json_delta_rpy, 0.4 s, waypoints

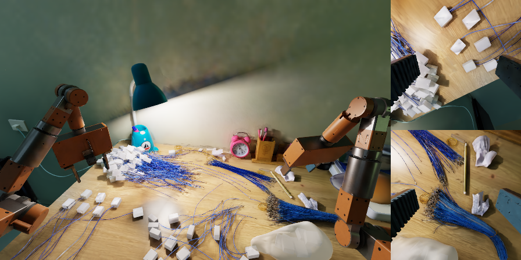R 547 -347 158, 37 7 -93, 18 -98 -1, 88. L 566 364 136, 1 0 -100, -69 72 -1, 87. Base. Camera 51 3 574, 88 0 -47, 0 -100 0

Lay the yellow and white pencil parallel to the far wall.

{"right": {"position": {"x": 63.5, "y": -5.4, "z": -90.0}, "rotation": {"roll": -4.0, "pitch": 12.5, "yaw": 0.6}}, "left": {"position": {"x": -0.4, "y": 0.2, "z": 0.2}, "grip": 1.00}}
